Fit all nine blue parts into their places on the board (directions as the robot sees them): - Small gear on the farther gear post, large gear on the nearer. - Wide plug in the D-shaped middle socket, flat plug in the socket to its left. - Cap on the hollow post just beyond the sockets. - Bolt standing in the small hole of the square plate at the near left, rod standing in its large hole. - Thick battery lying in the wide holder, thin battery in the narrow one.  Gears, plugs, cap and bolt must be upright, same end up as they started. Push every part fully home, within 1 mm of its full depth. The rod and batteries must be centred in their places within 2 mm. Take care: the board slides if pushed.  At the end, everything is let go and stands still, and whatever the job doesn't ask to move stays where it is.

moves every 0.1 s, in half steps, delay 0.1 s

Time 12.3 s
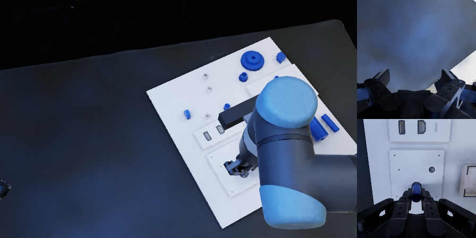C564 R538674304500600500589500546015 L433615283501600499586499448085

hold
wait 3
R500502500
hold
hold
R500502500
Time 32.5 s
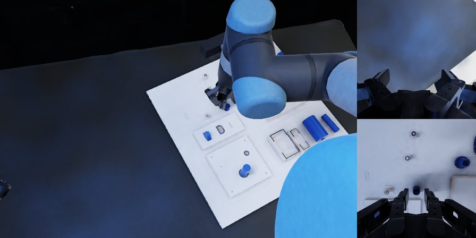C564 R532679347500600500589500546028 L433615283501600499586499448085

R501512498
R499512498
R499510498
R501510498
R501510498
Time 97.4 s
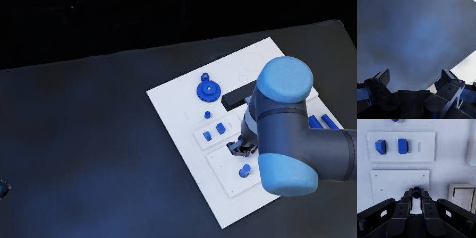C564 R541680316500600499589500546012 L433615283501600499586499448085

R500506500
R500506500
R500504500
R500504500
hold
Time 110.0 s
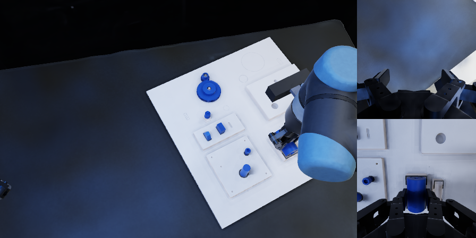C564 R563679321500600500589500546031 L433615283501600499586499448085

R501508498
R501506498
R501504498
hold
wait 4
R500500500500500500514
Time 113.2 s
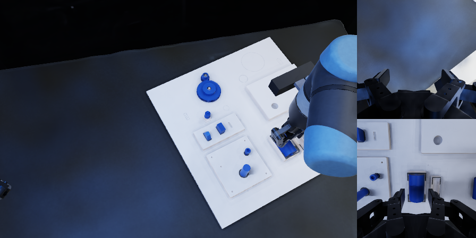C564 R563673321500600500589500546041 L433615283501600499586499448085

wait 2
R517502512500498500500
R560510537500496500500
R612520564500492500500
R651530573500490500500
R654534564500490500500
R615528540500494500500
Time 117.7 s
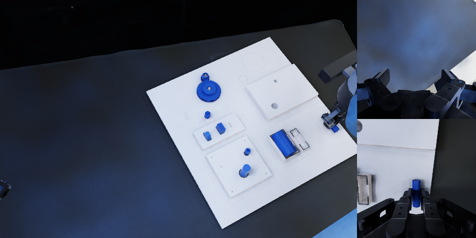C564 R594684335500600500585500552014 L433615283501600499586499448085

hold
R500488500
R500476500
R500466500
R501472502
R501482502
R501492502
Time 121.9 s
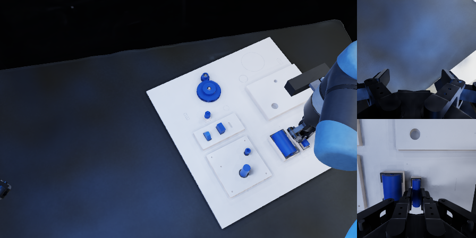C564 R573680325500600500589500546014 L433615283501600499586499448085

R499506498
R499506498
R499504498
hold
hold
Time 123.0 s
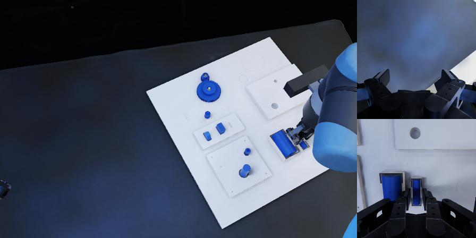C564 R573681325500600500589500546022 L433615283501600499586499448085

hold
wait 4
R500490500
R500480500
R500480500
R501488502
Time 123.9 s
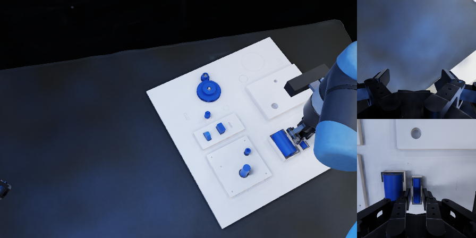C564 R573679324500600500589500546022 L433615283501600499586499448085

R501496502
R501496502
R501496502
R501496502
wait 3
R485486508
R443448522
R384396531
R336350523
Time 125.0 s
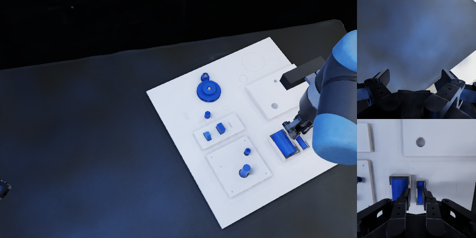C564 R564671328500600500589500546022 L433615283501600499586499448085

R319332497
R337344473
R388392468
R447448482
R487488494
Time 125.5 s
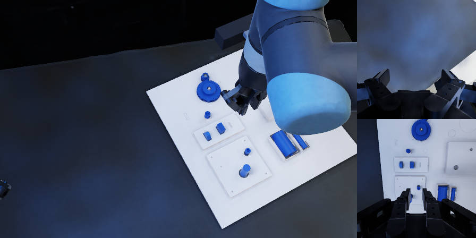C564 R533642324500600500589500546022 L433615283501600499586499448085

hold
hold
hold
hold
hold
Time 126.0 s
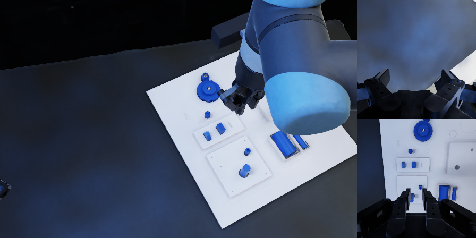C564 R533642325500600500589500546022 L433615283501600499586499448085

hold
hold
hold
hold
hold
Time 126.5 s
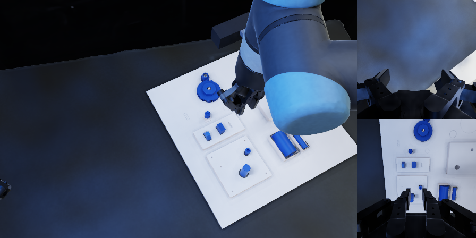C564 R533642324500600500589500546022 L433615283501600499586499448085

hold
hold
hold
hold
hold
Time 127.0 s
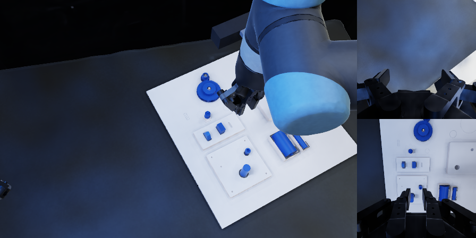C564 R533642324500600500589500546022 L433615283501600499586499448085

done
